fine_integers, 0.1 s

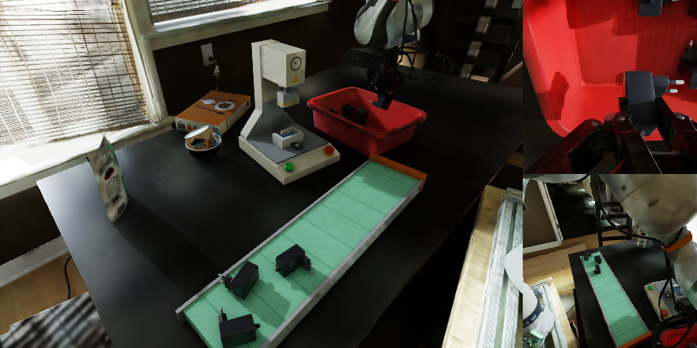R 448 -466 157, -11 -25 -96, 93 -36 -1, 28. Camera 191 502 535, 51 -63 -59, -80 -60 -4
44806,-46587,15651,24571,16829,-3505,2790

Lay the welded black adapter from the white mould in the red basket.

46547,-46663,10316,23598,16546,-4694,45
